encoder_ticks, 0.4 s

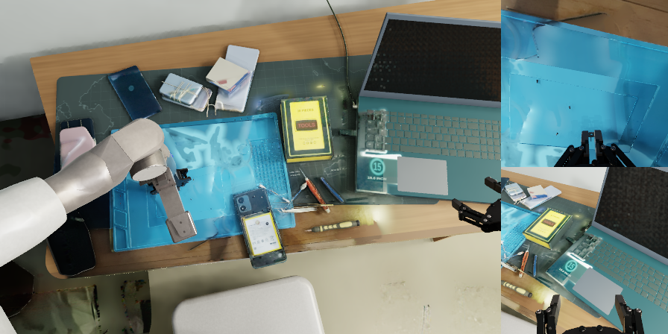R joints -55 29 79 -126 32 41 66, 255 -456 207, 76 28 -59, 33 -94 -1, 70. L joints -102 21 125 -83 -2 -22 -58, 434 93 23, 0 0 -100, -17 98 0, 7. Camera 153 -23 969, 30 -6 -95, -21 -98 0
1426,2379,2951,616,2413,2519,2801,70,893,2287,3472,1098,2024,1795,1387,7

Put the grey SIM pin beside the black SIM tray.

1426,2379,2951,616,2413,2519,2801,70,891,2289,3470,1099,2023,1790,1386,2
